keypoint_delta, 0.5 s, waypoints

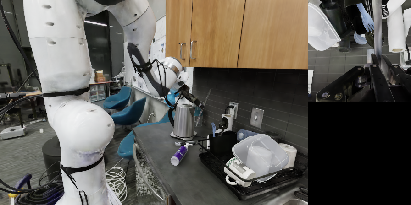R 248 213 761, 78 62 6, -11 4 99, 13. Camera 519, 0 24 97, 100 1 0

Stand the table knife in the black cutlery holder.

R513529491538426521539431495
